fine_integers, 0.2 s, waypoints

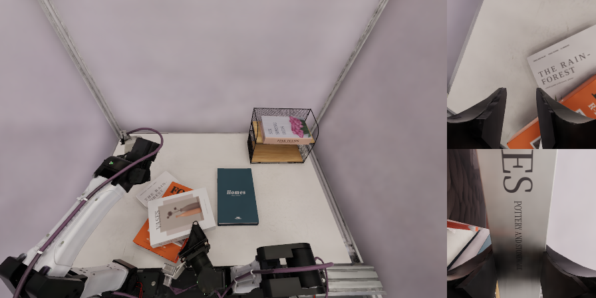R 152 78 135, 84 54 -2, 2 1 100, 39. L 297 301 245, 57 50 -66, 43 -86 -28, 36. Camera -68 1 836, 64 -4 -77, -2 -100 3
15157,7780,13452,8975,16307,16068,3927,29719,30081,24457,-24847,-4292,-9821,3588

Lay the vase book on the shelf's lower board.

15021,7591,13545,8863,16190,16119,3406,29738,30082,24408,-24845,-4219,-9905,3608
